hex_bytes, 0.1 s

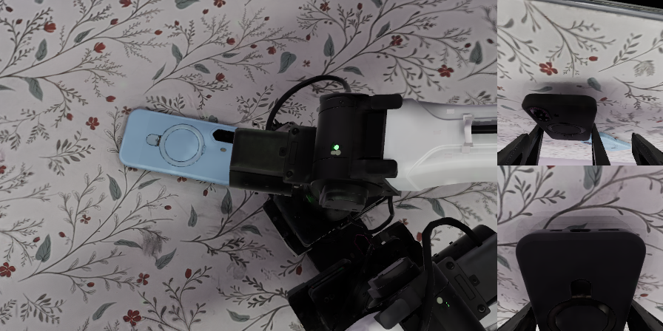R 90 713 128, 2 100 -6, 84 1 54, 75. L 105 676 61, -17 93 33, -85 3 -53, 95. Camera 746, 1 97 26, 100 -1 0

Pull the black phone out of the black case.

800800800800800800A4B805802820800800800000
